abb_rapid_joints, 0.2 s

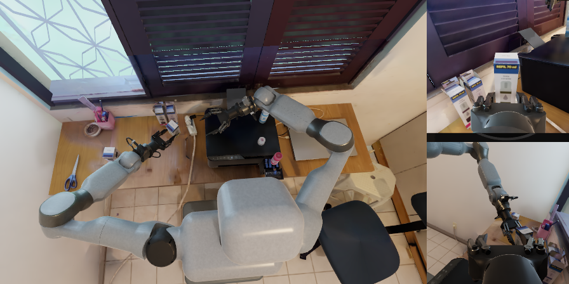R joints 43 54 -93 75 82 24 -65, 489 58 314, -25 90 -35, 91 34 23, 75. L joints 124 19 -58 -104 -72 -14 5, 543 236 171, 70 -59 -40, -69 -71 -14, 49. Camera 4 51 1284, 39 -3 -92, -8 -100 0
T_ROB_R: MoveAbsJ [43.3,53.8,-93.1,75.1,82.3,24.1,-64.5], vmax, fine, tool0;
T_ROB_R: g_MoveTo 75.2;
T_ROB_L: MoveAbsJ [124.2,18.9,-58.3,-104.2,-72.1,-13.7,5.4], vmax, fine, tool0;
T_ROB_L: g_MoveTo 49.0;

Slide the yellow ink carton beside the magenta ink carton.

T_ROB_R: MoveAbsJ [45.6,51.2,-92.8,76.6,82.9,23.1,-66.3], vmax, fine, tool0;
T_ROB_R: g_MoveTo 76.4;
T_ROB_L: MoveAbsJ [128.1,19.1,-59.0,-102.7,-80.8,-12.8,-3.8], vmax, fine, tool0;
T_ROB_L: g_MoveTo 44.6;
